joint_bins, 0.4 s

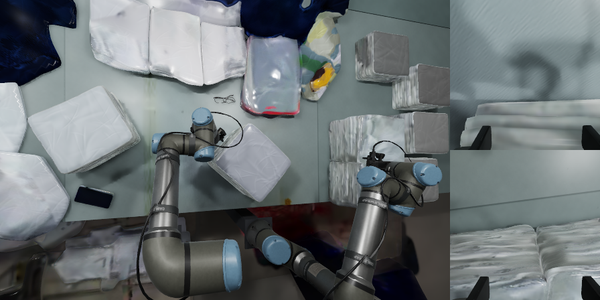R joints -119 -92 -97 -74 78 -113, 370 -674 286, 0 -20 -98, 99 -12 3, 88. L joints -93 -114 -103 -74 69 -45, 477 -2 59, -33 -33 -88, 72 -70 0, 88. Camera 453 196 1081, 1 -23 -97, -1 -97 23

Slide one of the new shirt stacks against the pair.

98 94 210 65 153 101 255 115 148 94 157 116 91 255
